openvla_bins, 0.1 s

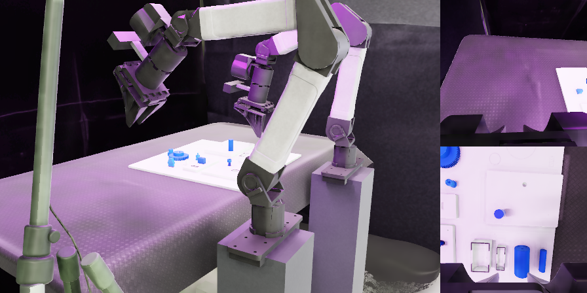R 131 -44 1339, -20 91 36, 48 -23 84, 45. L -182 -55 935, -63 54 56, 53 -23 82, 28. Camera 382, 0 -97 -25

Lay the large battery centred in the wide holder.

130 129 130 128 130 128 156 128 128 128 128 128 128 94
